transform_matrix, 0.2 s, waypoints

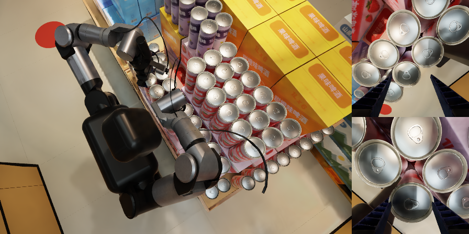R 249 47 212, 11 13 -99, 79 -62 1, 77. L 246 278 257, 12 -12 -99, -72 -69 -1, 90. Camera 132 -195 1145, 14 25 -96, 87 -50 0
right matrix: 0.605 0.788 0.112 0.249 0.778 -0.615 0.128 0.047 0.170 0.009 -0.985 0.212; gripper: 0.077
left matrix: 0.682 -0.721 0.123 0.246 -0.711 -0.693 -0.117 0.278 0.170 -0.008 -0.985 0.257; gripper: 0.090

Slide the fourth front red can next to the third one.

right matrix: 0.606 0.789 0.107 0.248 0.778 -0.615 0.127 0.049 0.166 0.006 -0.986 0.207; gripper: 0.066
left matrix: 0.690 -0.715 0.109 0.246 -0.707 -0.699 -0.110 0.289 0.155 -0.001 -0.988 0.256; gripper: 0.091
